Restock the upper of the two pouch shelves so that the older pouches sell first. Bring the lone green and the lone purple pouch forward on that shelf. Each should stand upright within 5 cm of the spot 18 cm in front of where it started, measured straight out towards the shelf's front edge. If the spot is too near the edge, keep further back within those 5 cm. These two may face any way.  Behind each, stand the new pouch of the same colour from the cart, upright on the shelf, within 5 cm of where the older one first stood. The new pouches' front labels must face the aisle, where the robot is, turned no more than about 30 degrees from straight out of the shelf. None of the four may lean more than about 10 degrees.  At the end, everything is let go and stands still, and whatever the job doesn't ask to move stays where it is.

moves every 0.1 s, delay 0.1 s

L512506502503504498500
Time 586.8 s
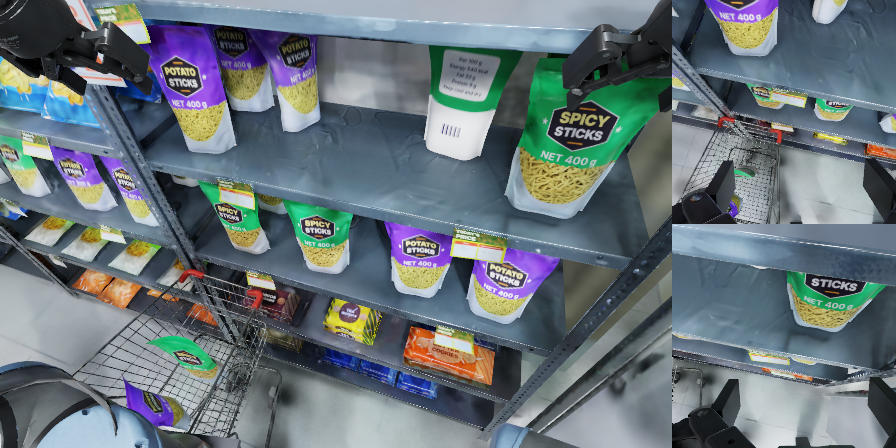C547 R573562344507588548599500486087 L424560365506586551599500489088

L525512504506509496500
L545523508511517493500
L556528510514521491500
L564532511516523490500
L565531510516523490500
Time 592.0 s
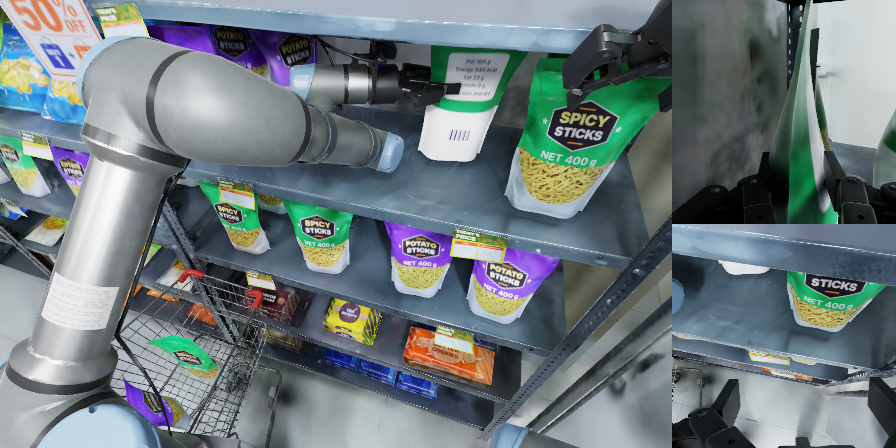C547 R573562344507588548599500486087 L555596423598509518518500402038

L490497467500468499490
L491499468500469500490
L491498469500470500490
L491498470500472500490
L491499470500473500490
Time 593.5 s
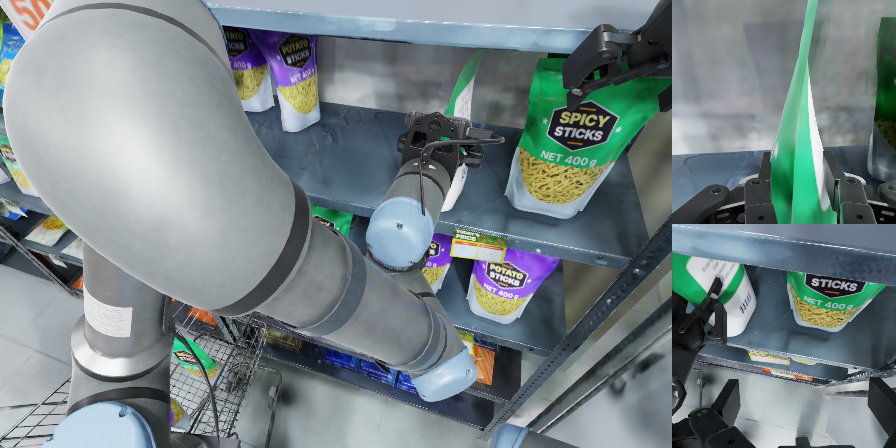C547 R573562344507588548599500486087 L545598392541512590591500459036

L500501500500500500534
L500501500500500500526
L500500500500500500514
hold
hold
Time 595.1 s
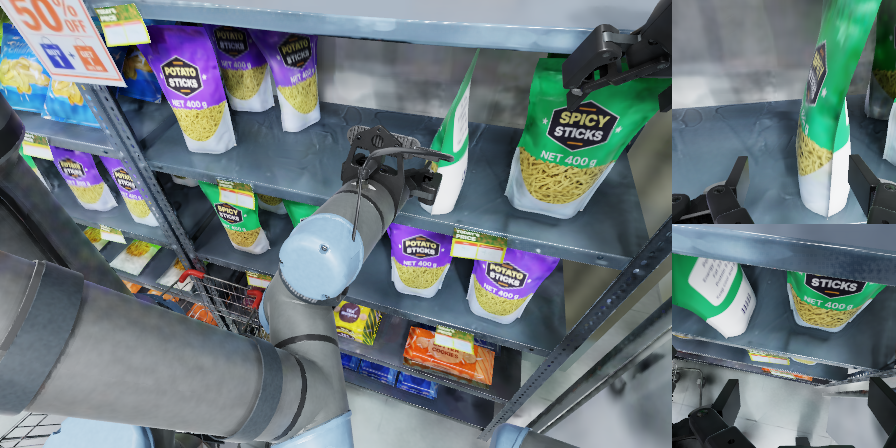C547 R573562344507588548599500486087 L518598369541536584589502455070

L444503487482502509500
L440503486480503510500
L435504485479503510500
L431507485479504511500
L428510487480504511500
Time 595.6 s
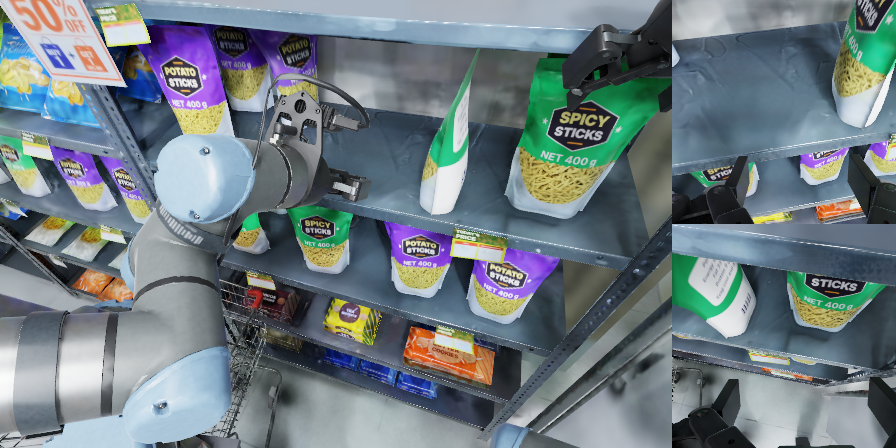C547 R573562344507588548599500486087 L490600362536566566587501451070

L427515491482505510495
L428518494484505509495
L430525499488507507495
L432528502490507506500
L434535506494508504500
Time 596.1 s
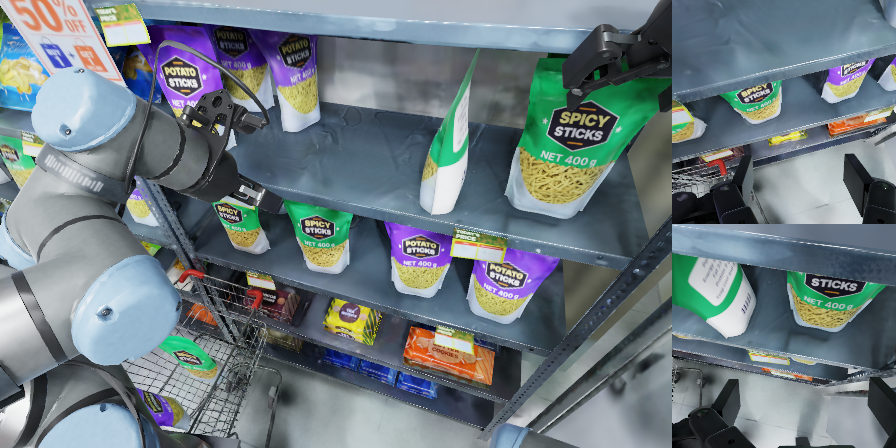C547 R573562344507588548599500486087 L457610360531584544582501442065

L436538509496508504500
L437541512497509503500
L438541512497508502500
L438542512498508501500
L439540513499508501500
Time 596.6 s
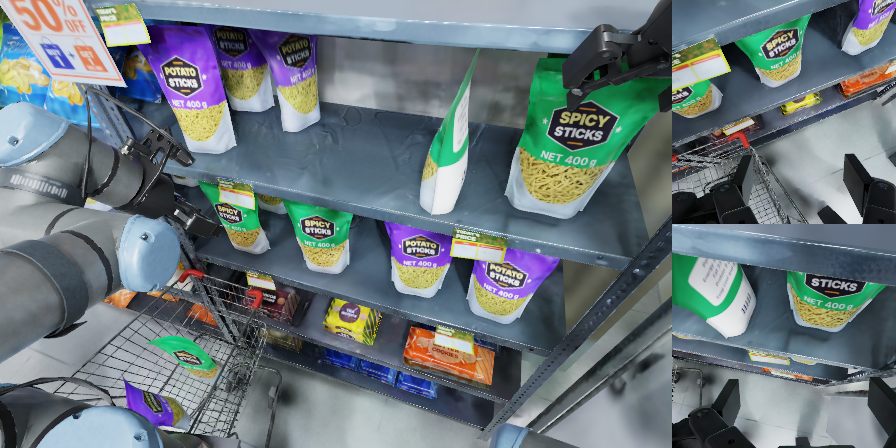C547 R573562344507588548599500486087 L428628365532588536573501432065

L439540514498509502500
L439540514498509502500
L439542513498509502500
L440543512499509502500
L441545511499509501500
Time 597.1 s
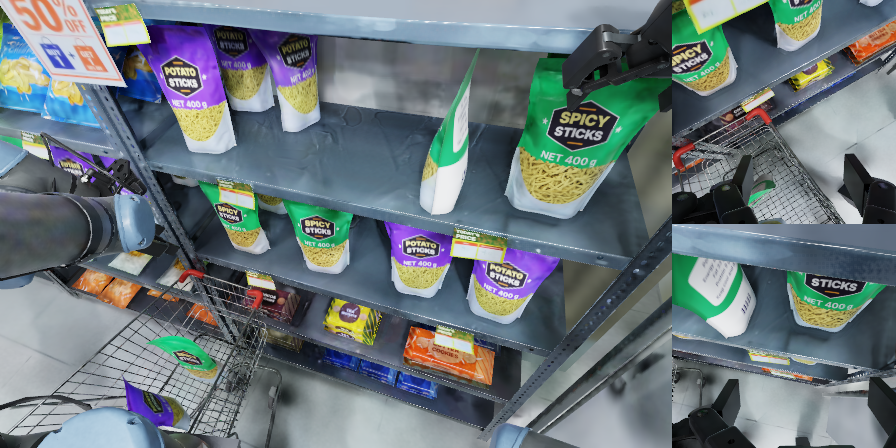C547 R573562344507588548599500486087 L401647371534590528563501422065

L443547510499510501500
L446551509500510500500
L448554507500511500500
L452557506501511500500
L454558504501512500500
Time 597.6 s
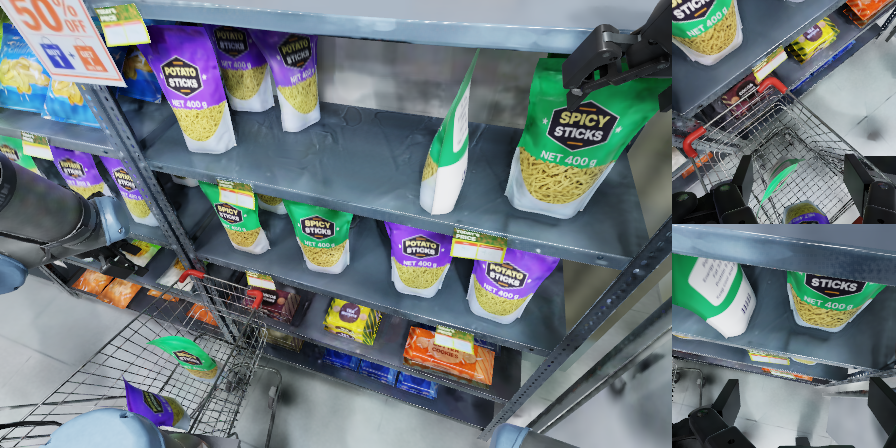C547 R573562344507588548599500486087 L376670375538590522549501413065

L458562502502513499500
L460563501502513498500
L465566499502513497500
L467567498503513497500
L470569497503514497500
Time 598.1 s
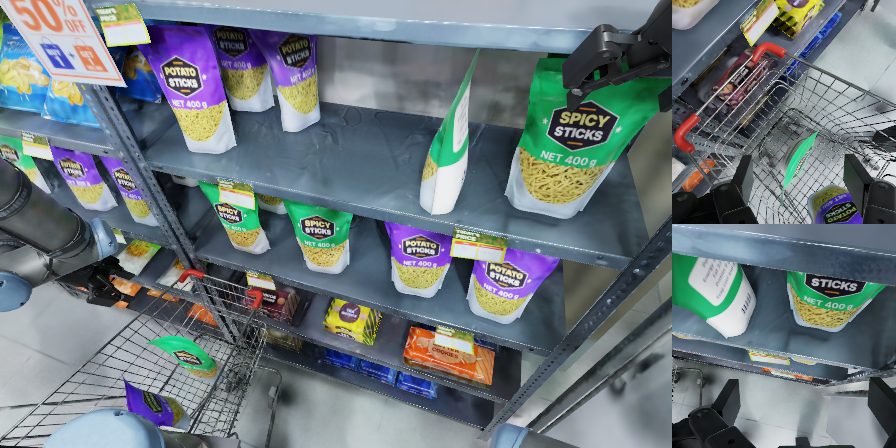C547 R573562344507588548599500486087 L359699375545588517530503405065

L472570496503514497500
L473570495503514497500
L473570495504514497500
L473569495504514497500
L474568495503513497500
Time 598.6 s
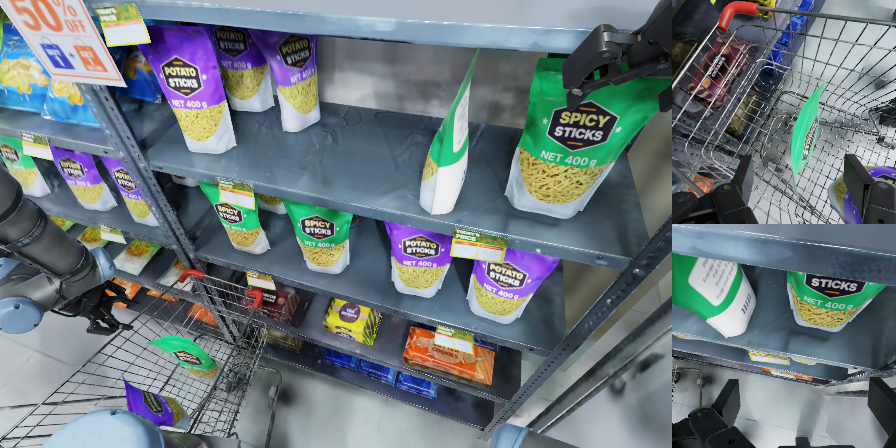C547 R573562344507588548599500486087 L346730374552585511509508401065

L479555496502511497500
L484542496502508498500
L492520498501504499500
L497509498
hold
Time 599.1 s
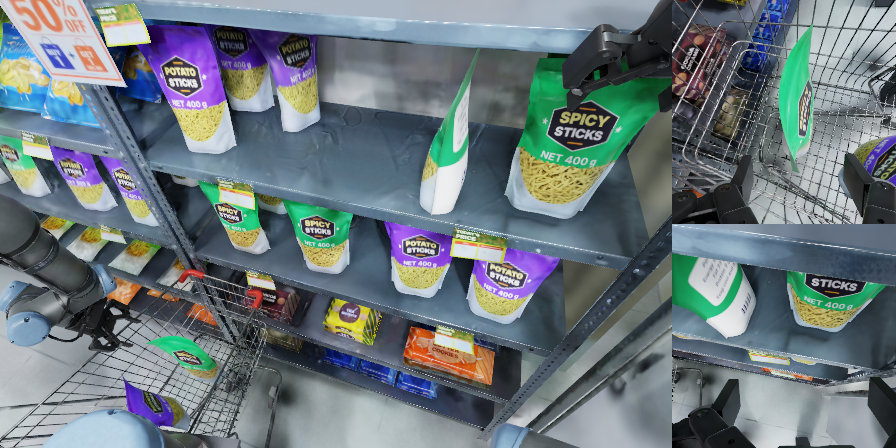C547 R573562344507588548599500486087 L340747372555583508498511401065

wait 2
L508511502500501499500
L515523505500501498500
L524537507500502497500
L528541508500501496500
L528540506500501497500
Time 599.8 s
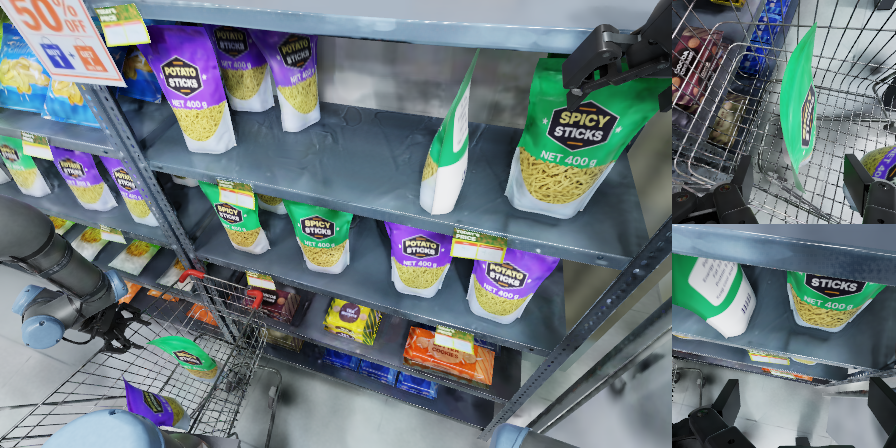C547 R573562344507588548599500486087 L347758374558581506496511401065

L525535505
L521529503500501500460
L519527502500500500460
L511516501500500500460
L505507500499500499460
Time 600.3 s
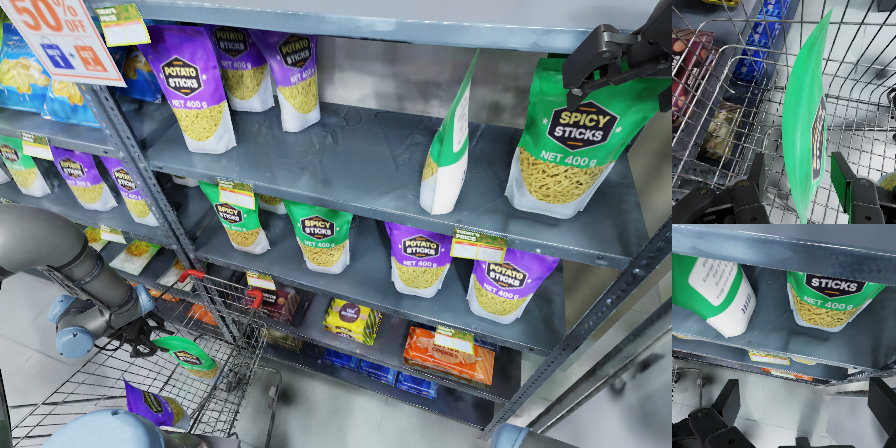C547 R573562344507588548599500486087 L356771376559581506496511401033

L500500501500500499467
L500500501500500500474
L500501501500500500476
L501501499500500500477
L500500500500500500477
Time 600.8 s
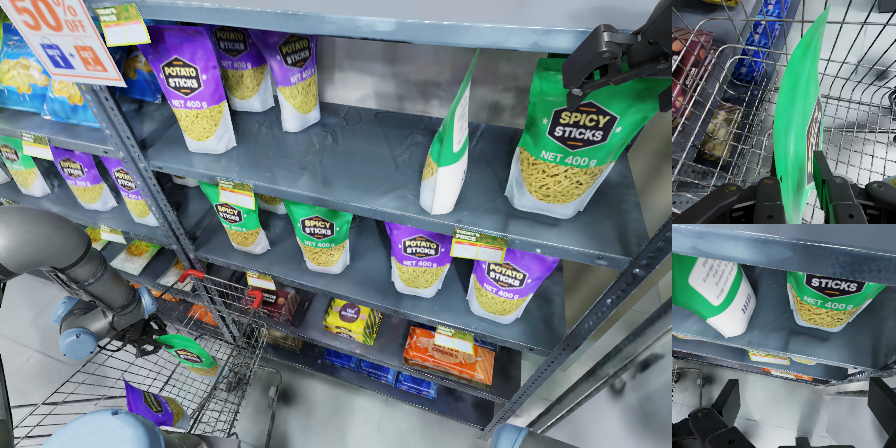C547 R573562344507588548599500486087 L356771376559580506496510401023

hold
hold
hold
L500486500
L500472500500500501490
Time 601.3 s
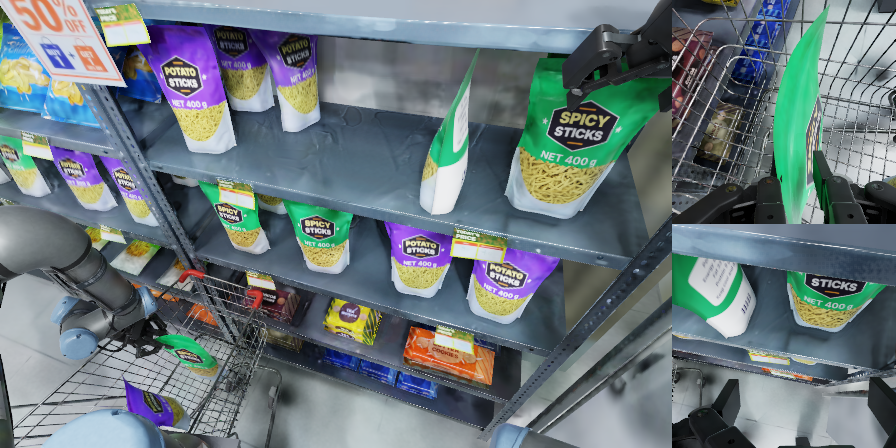C547 R573562344507588548599500486087 L356770376559580506496510401023

L500448500500500503490
L499436501500500504490
L501426501500499504490
L502426502500498503490
L506426500499496503490
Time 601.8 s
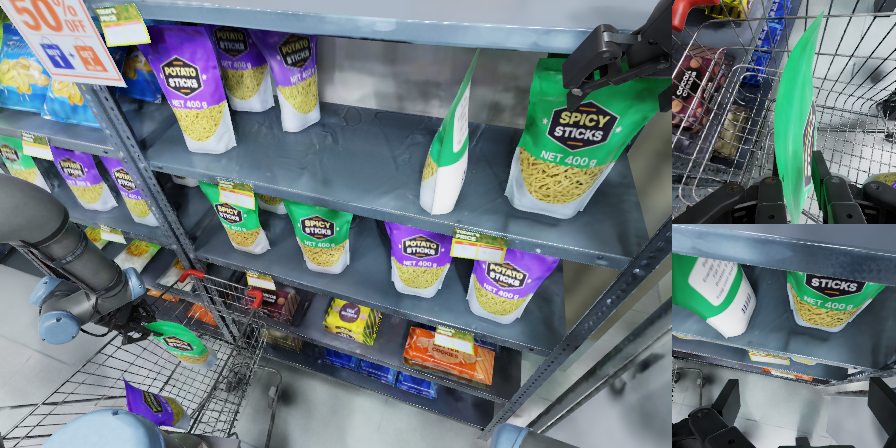C547 R573562344507588548599500486087 L357739376555583507497510401021

L508426500499494503490
L513427499498493502490
L515427500498492502490
L518427500498491501490
L518427499498490501490
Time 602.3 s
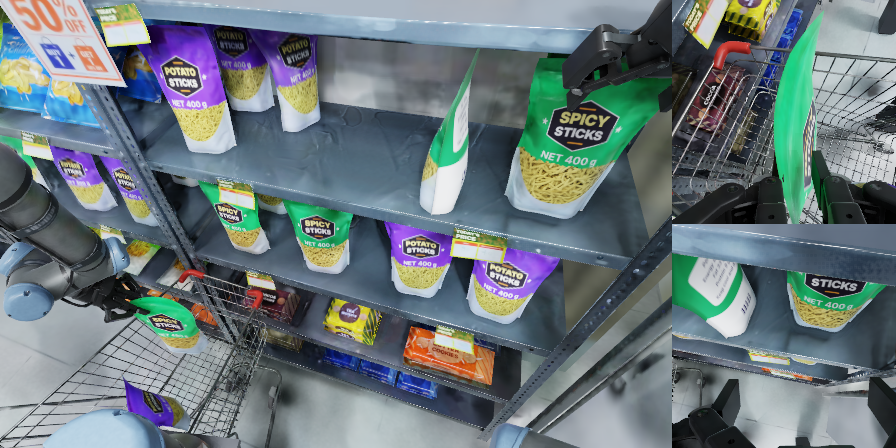C547 R573562344507588548599500486087 L363706375551585510509507401021

L519428499498490501490
L519428499497490501490
L519428499498490501490
L519428499498490501490
L522429498498490501490
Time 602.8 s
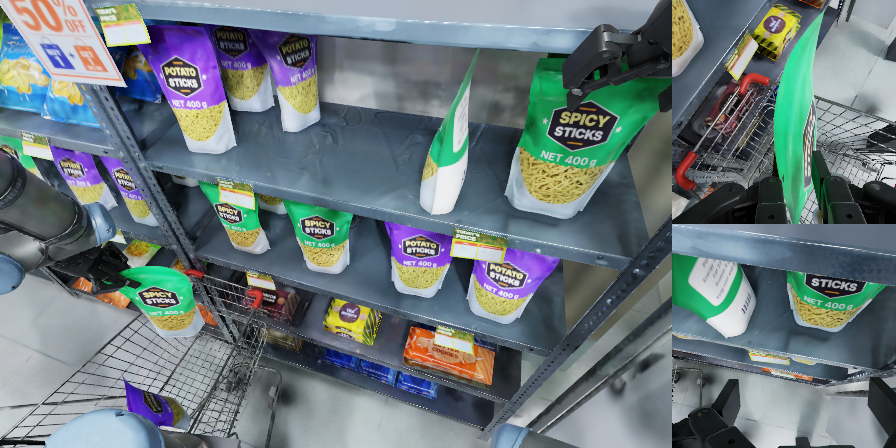C547 R573562344507588548599500486087 L371677375548586515523504403021

L524430498498490501490
L526432496498490501490
L527431496499490500490
L530433495499489500490
L532433495499489500490
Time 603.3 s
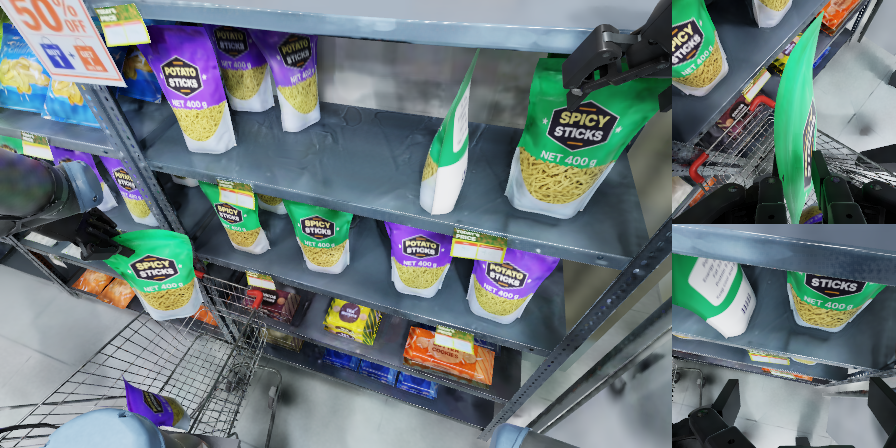C547 R573562344507588548599500486087 L383646373545587520539501408021

L536436494499489500490
L537437494500489499490
L540439493500489499490
L542439493501489499490
L544441492501489499490
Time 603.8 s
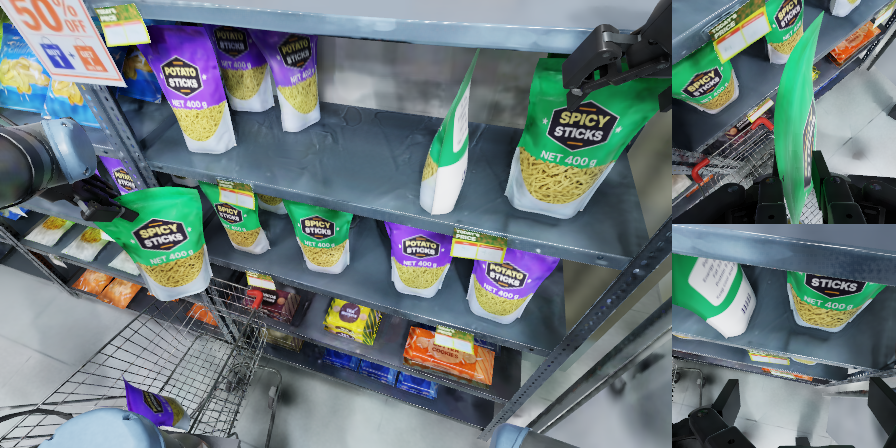C547 R573562344507588548599500486087 L402614371541587528556500417021

L545443491501489498490
L546444491501489498490
L547443491501489498490
L547443492502489499490
L548444491502489498490
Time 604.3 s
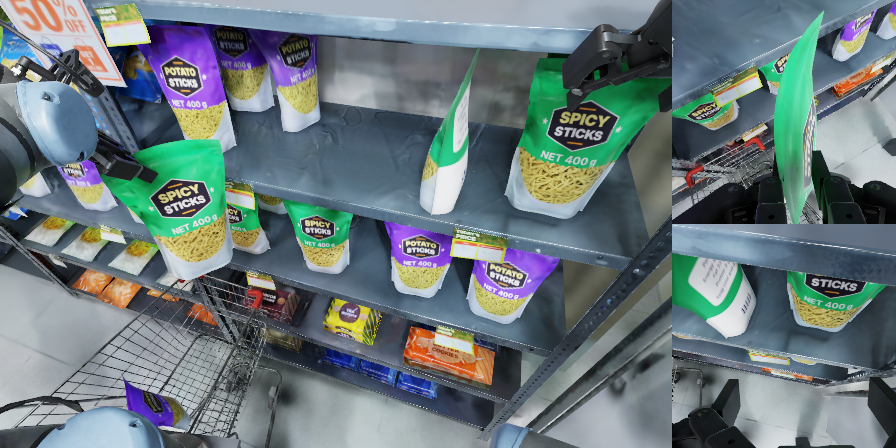C547 R573562344507588548599500486087 L421591367538585535568500427021

L552449491503488498490
L556453491503488497490
L563465491504488497490
L566473490505489496490
L569487490506489496490
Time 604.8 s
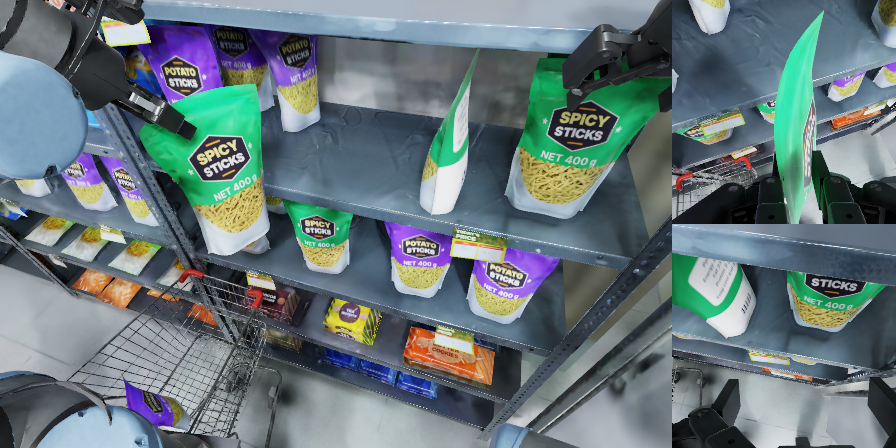C547 R573562344507588548599500486087 L448573363534582546581500441021

L568495491506490495490
L556501493505492496490
L542501494504494497490
L520500497503497499490
L508500499
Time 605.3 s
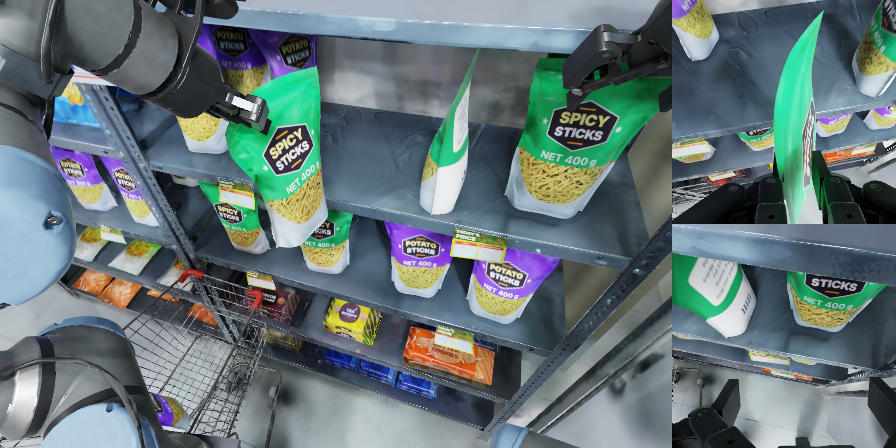C547 R573562344507588548599500486087 L471572359532576556587500450021

hold
hold
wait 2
L508500510500500499490
L515501520500500498490
L525502533500500497490
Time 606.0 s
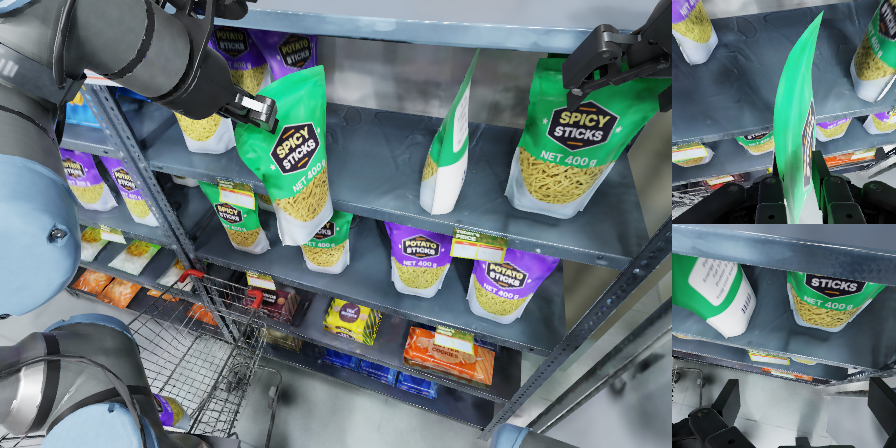C547 R573562344507588548599500486087 L473572363533576556587499450021

L529502538500501497490
L532502543500501497490
L532502543501501497490
L529502539501501497490
L527503535501501497490
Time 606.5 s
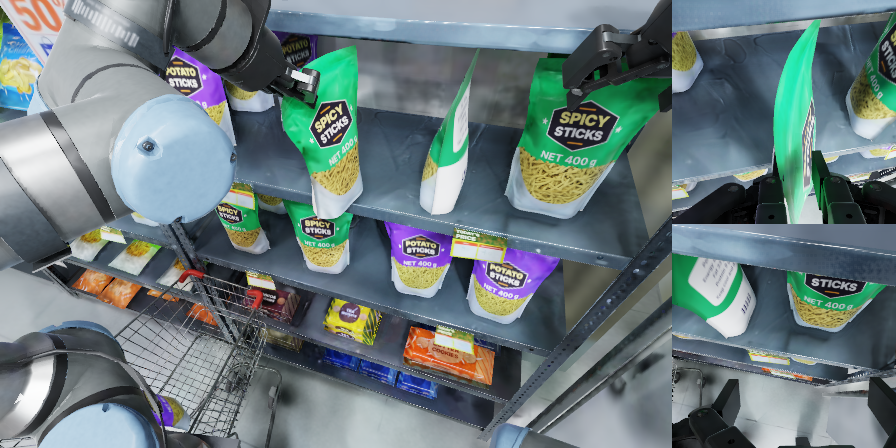C547 R573562344507588548599500486087 L488574382538574556586495449021

L521504529
L518506525
L514507521
L514508520
L513508519
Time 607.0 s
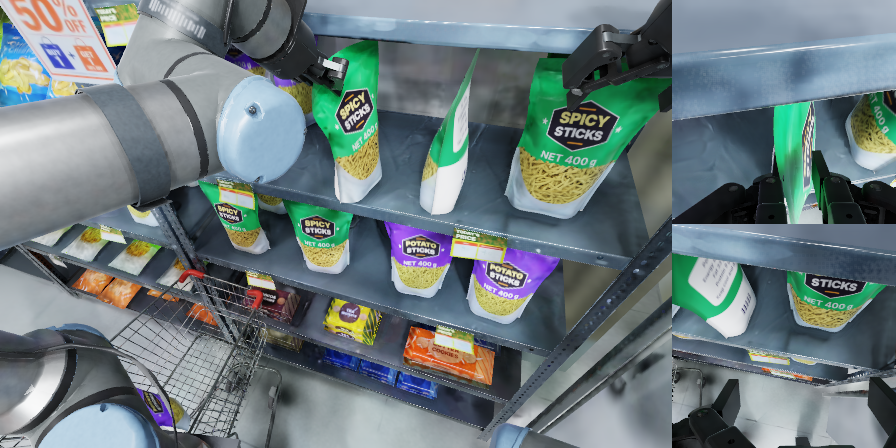C547 R573562344507588548599500486087 L495577392539573556586494449021

L513508518
L508504512
L504501505
L500498500500500500540
L500499500500500500540
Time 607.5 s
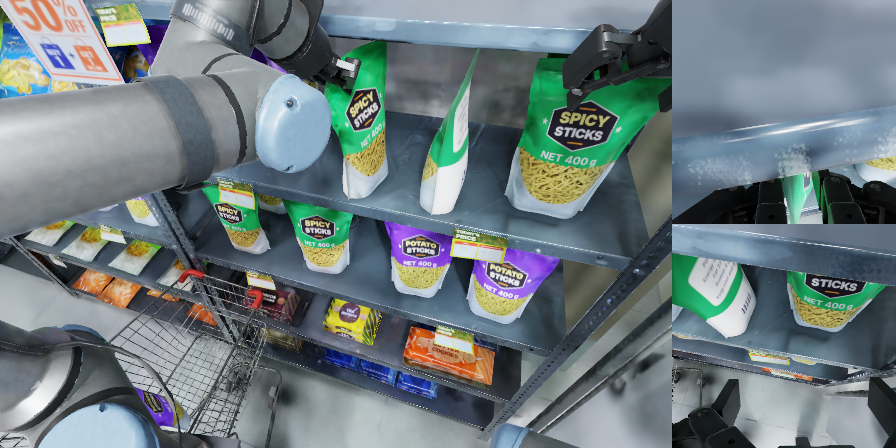C547 R573562344507588548599500486087 L498579397539573556586494449026

L494490491504500497540
L488482482507500495540
L486492474515499492540
L489509475520498491532
L493527479522498490520
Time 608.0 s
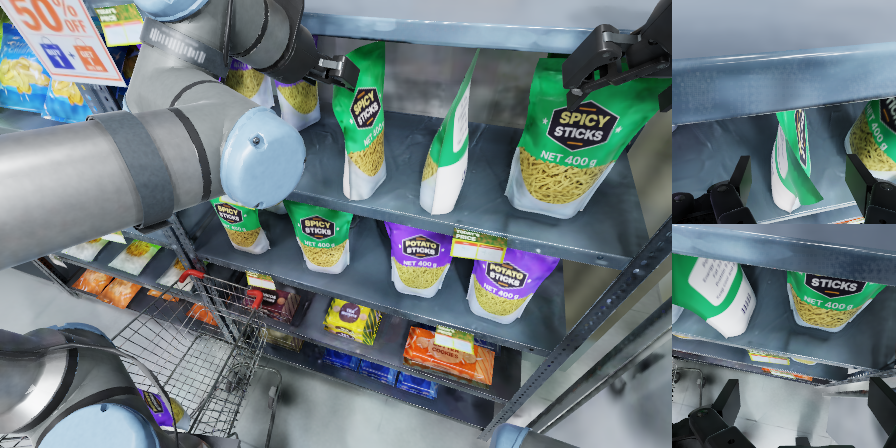C547 R573562344507588548599500486087 L494577389544559568586495449080

L496530485520498491507
L498532489517498493500
L499532490516498494500
L499528491514498494500
L499526492513498494500
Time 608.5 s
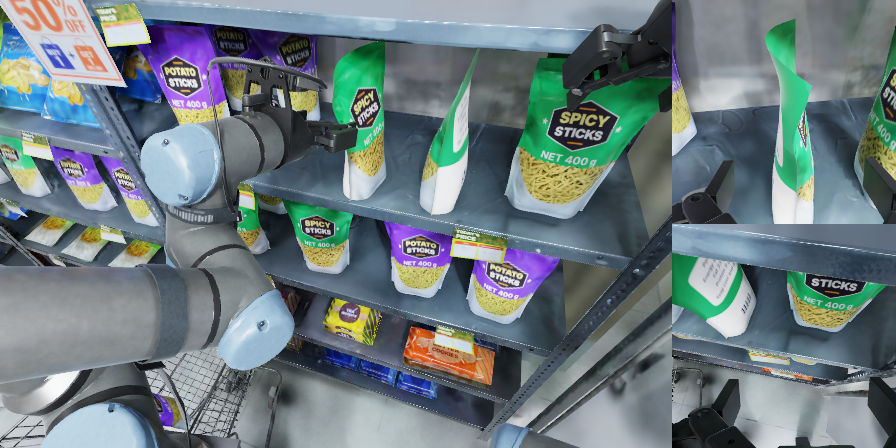C547 R573562344507588548599500486087 L493590383547529583587498451088

L500515495508499497500
L500508498503500500500
hold
hold
hold
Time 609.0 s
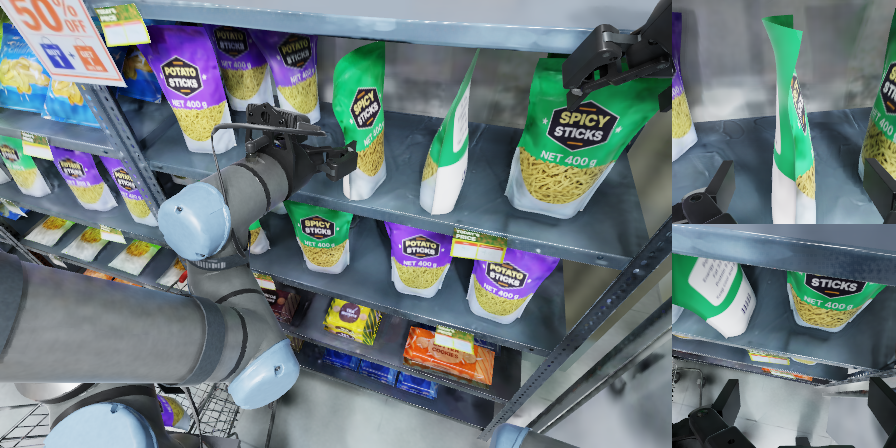C547 R573562344507588548599500486087 L493593383547525585587500451088

hold
L505503510503497498500
L510507519506494497500
L515512529507492497500
L517513532507492498500
L516511532505495498500
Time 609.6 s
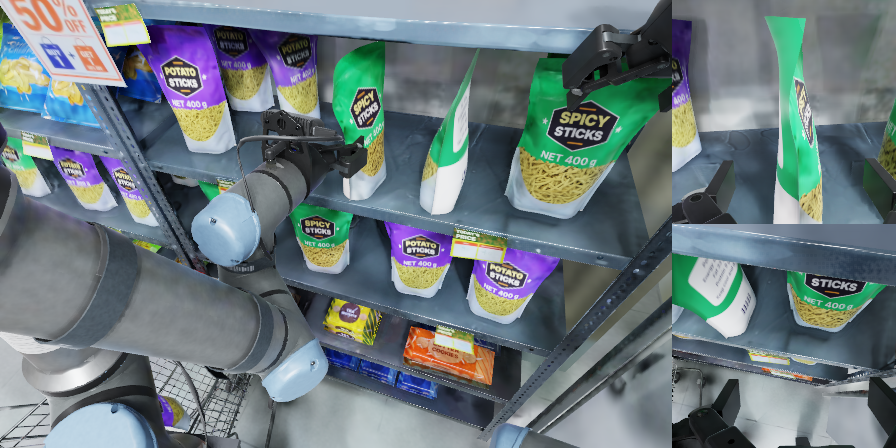C547 R573562344507588548599500486087 L498596391541516590591500459088

L514510531503497499500
L511507527500499500460
L510507524500500500460
L506504514500500500460
L502503506500500500460
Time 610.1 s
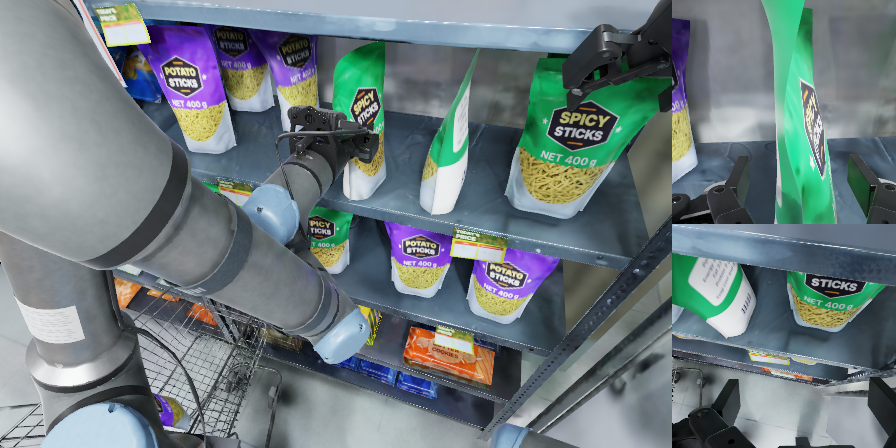C547 R573562344507588548599500486087 L503599403539513591592499461055

L500500500500500500460
L500500500500500500460
L500500500500500500465
L500501500500500500468
L500501500500500500469
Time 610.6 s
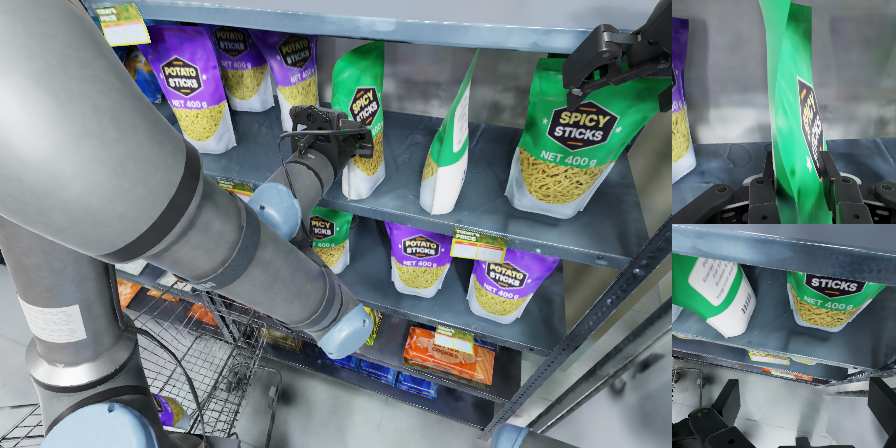C547 R573562344507588548599500486087 L503599403539513591592500461031

L500500500500500500469
L500500500500500501469
hold
hold
hold
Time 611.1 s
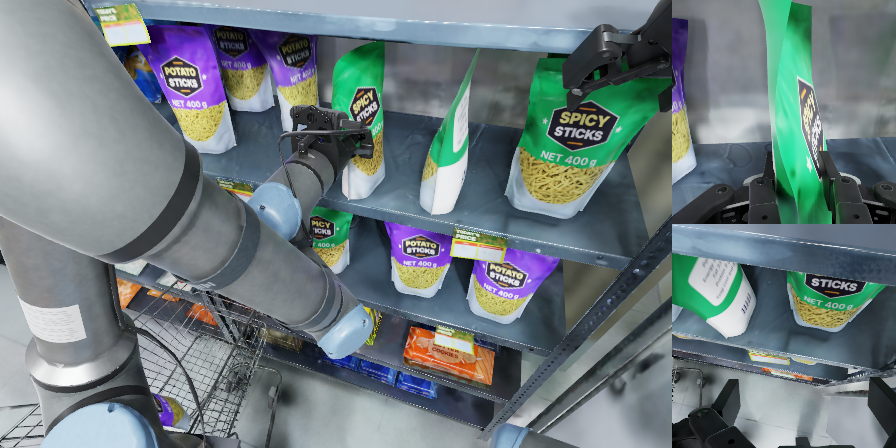C547 R573562344507588548599500486087 L503599403539514591592500461031

hold
L503490504503502499490
L507479509506504498490
L516479517506514497490
L524489521503523498490
L528496524501529499490
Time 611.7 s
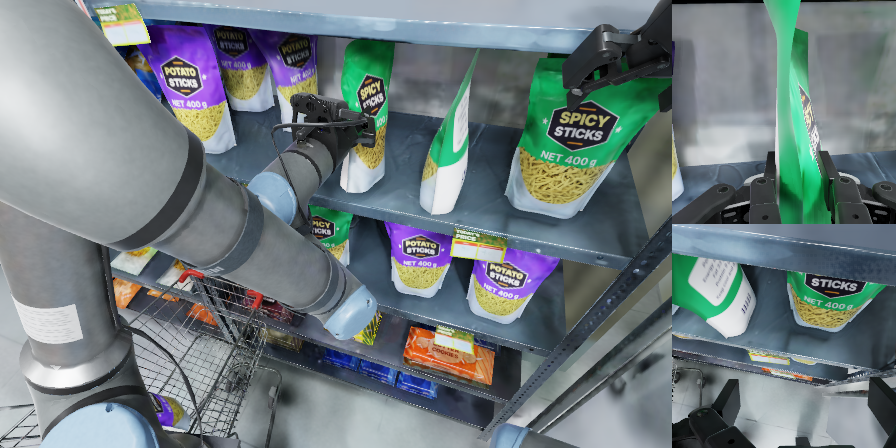C547 R573562344507588548599500486087 L508594408552508585585500448030

L529497523500529500490
L530497525500530500490
L531498526500531500490
L533498529501533500490
L533499529500533500490
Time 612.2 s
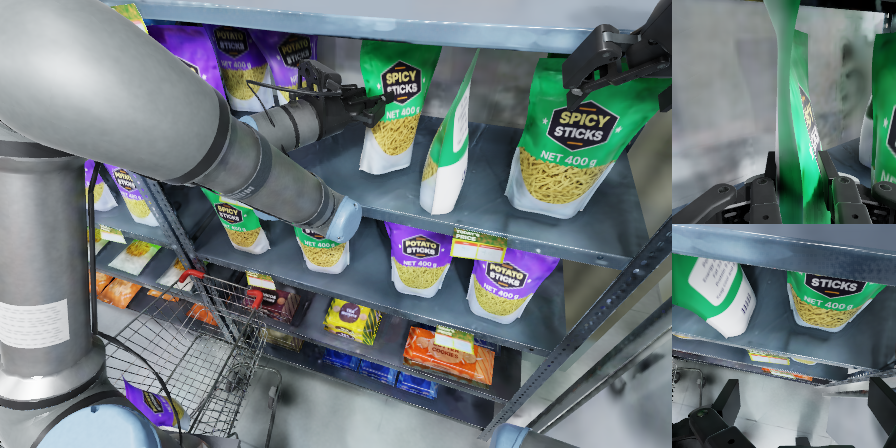C547 R573562344507588548599500486087 L524593421589508546546500411030

L534500530500534500490
L534500530500533499490
L539501528501531499490
L544502525500528500490
L549504514500519500490
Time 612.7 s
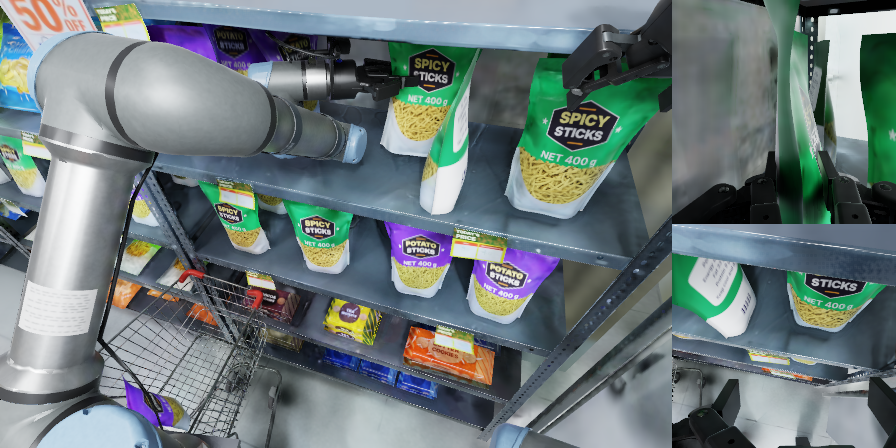C547 R573562344507588548599500486087 L542593434600508499499500400030

L551503507500512500490
L545505500500505500490
L537506500500503500490
L521511499501501501490
L510515500
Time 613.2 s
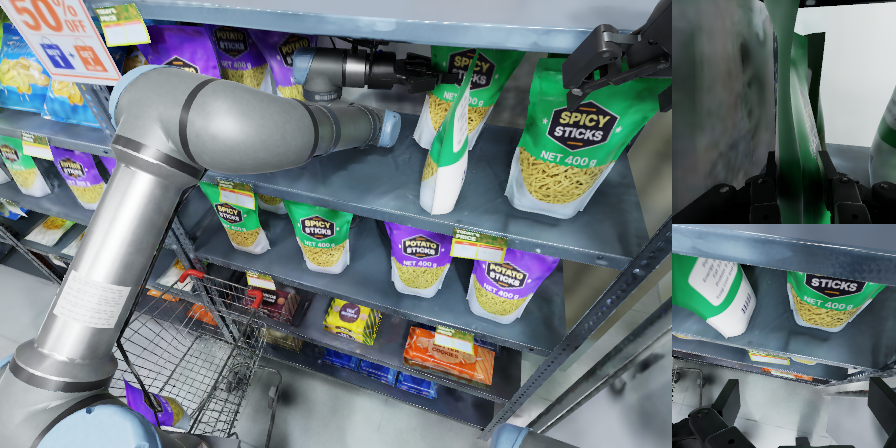C547 R573562344507588548599500486087 L558596435599508491491500400030

L501512500
L501506500
L500502499500500501532
L500501499500500501532
L500501499500500500532
